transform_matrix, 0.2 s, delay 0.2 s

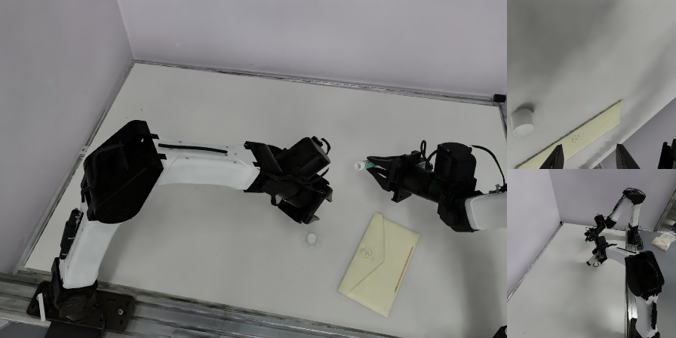R 381 -156 124, 54 76 -35, 51 3 86, 18. L 275 -54 83, 23 -52 -82, 72 -47 50, 43. Camera -215 9 863, 59 10 -80, 16 -99 0
right matrix: -0.665 0.513 0.543 0.381 0.645 0.028 0.763 -0.156 0.376 0.858 -0.349 0.124; gripper: 0.018
left matrix: 0.650 0.724 0.234 0.275 0.712 -0.471 -0.520 -0.054 -0.266 0.504 -0.822 0.083; gripper: 0.043

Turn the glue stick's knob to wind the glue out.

right matrix: -0.663 0.521 0.537 0.381 0.637 0.017 0.770 -0.160 0.392 0.853 -0.344 0.126; gripper: 0.000
left matrix: 0.634 0.620 0.462 0.309 0.708 -0.224 -0.670 -0.082 -0.312 0.752 -0.581 0.130; gripper: 0.044
